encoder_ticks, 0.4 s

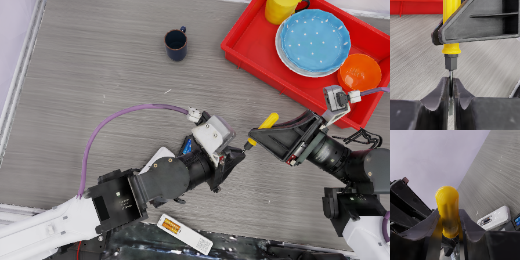R joints 8 70 27 48 -55 63, 271 -106 249, 44 90 4, 47 -20 -86, 15. L joints -60 80 50 15 -6 -24, 228 -78 228, 57 -78 -26, -69 -62 37, 4. Camera 145 1 756, 22 2 -98, 13 -99 0
2134,2848,2354,2589,1417,2764,15,1369,2961,2620,2222,1981,1780,4

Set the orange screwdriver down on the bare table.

2134,2846,2354,2584,1418,2762,0,1369,2961,2620,2222,1982,1780,36
